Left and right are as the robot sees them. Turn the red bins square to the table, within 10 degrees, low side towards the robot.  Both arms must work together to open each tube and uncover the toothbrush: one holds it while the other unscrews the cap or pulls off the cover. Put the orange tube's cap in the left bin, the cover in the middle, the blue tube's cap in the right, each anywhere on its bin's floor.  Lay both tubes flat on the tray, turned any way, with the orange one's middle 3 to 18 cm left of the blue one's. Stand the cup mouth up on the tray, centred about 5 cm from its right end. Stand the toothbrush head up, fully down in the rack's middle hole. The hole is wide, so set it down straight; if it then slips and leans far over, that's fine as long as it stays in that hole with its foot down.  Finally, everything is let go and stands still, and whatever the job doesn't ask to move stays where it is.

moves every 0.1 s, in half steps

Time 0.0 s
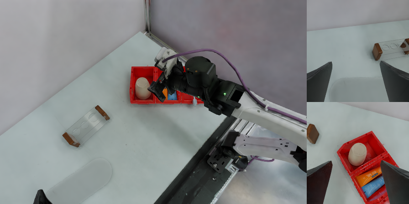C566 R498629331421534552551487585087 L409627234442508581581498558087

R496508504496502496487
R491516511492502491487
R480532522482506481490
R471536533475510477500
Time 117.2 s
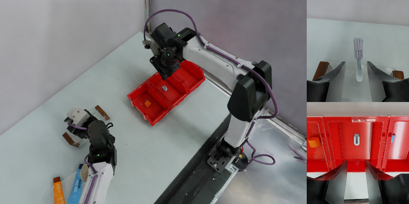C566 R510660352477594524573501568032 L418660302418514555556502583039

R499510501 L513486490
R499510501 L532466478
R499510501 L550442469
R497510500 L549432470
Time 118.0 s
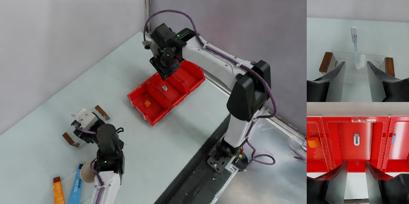C566 R510661352478595523573501568032 L428653296418515556557505582039

L535452467
L525458471
L519458474
L516458476506496500500
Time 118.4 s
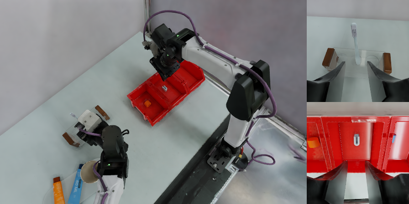C566 R510661352478595523573501568032 L431651294418516555557505582039

L518458478506496500500
L520456478506498500500
L520456478506498500500
L518456478506498500500
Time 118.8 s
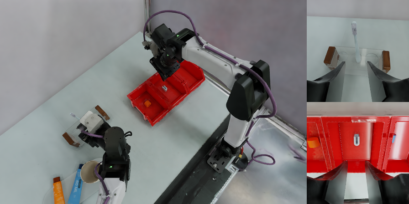C566 R510661352478595523573501568032 L433650293418515555557506582039

L513460482506496500500
L507464485504496499500
L506468486504496499500
L505466487504498499500
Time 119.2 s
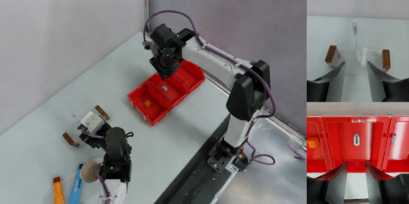C566 R510661352478595523573501568032 L434649291418516555556506582039

L506464489507498499500
L506462489507498499500
L506464492508498500500
L503476494
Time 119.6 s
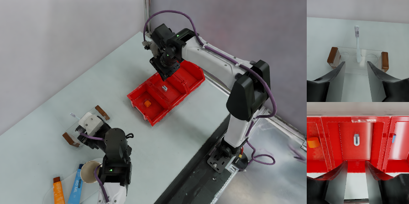C566 R510661352478595523573501568032 L435645290418514555556504583039

L501494499
L500504500
L500506503
L500506503
L500506503
L500506503
L500506503
L500506503
L500506503
L501506501
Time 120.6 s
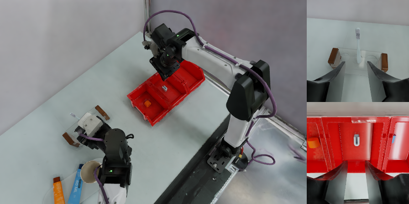C566 R510661352478595523573501568032 L435644290417514555555503583039

L501506501
L501506501
L501506501
L501508501
L500508500
L500506500
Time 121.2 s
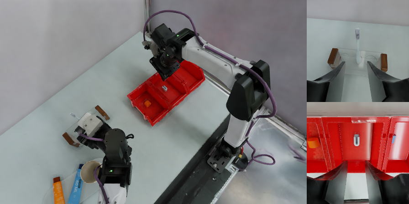C566 R510661352478595523573501568032 L435644290417513555555503583039

L500506500
hold
hold
hold
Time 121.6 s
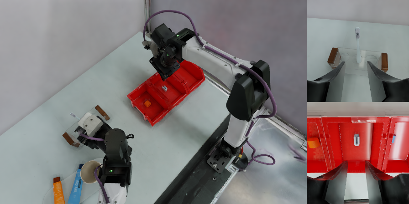C566 R510661352478595523573501568032 L435644290417514555555503583039

done
